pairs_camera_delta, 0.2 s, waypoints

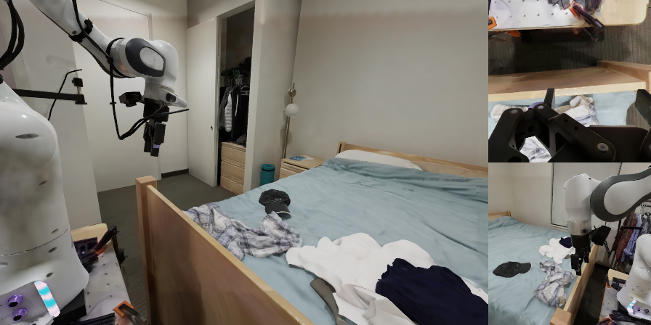R -307 -26 645, -18 98 8, -62 -17 77, 88. Camera 594, 6 -96 -26

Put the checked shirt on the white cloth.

position x=+43 y=+19 z=+16 rotation rx=+1.1 ry=+5.2 rz=-0.4
